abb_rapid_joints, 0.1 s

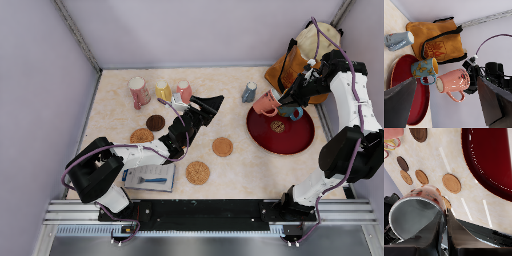R joints -13 98 95 -70 -34 21, 352 -281 217, 35 50 -79, -37 -70 -61, 7. L joints -51 92 44 52 -24 -72, 336 -42 240, 90 -44 4, -16 -23 96, 86. Camera -107 17 855, 49 4 -87, 1 -100 -4
T_ROB_R: MoveAbsJ [-13.2,98.1,94.9,-70.1,-34.3,20.5], vmax, fine, tool0;
T_ROB_R: g_MoveTo 7.0;
T_ROB_L: MoveAbsJ [-51.2,92.2,44.1,51.5,-24.4,-72.3], vmax, fine, tool0;
T_ROB_L: g_MoveTo 86.0;

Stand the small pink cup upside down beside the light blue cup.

T_ROB_R: MoveAbsJ [-10.4,94.4,90.2,-61.9,-43.5,31.9], vmax, fine, tool0;
T_ROB_R: g_MoveTo 0.0;
T_ROB_L: MoveAbsJ [-52.4,85.4,40.0,47.2,-28.4,-80.8], vmax, fine, tool0;
T_ROB_L: g_MoveTo 87.2;
